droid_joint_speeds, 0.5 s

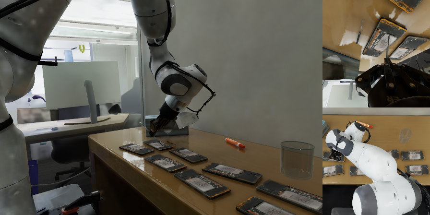R joints -27 36 44 -116 25 134 -118, 528 272 63, -23 63 -74, -94 -34 0, 5. Camera 41 -493 272, 57 81 -11, 82 -58 -4

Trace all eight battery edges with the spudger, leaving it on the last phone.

[0.04, -0.17, -0.01, -0.08, 0.00, 0.09, 0.15, 1.00]
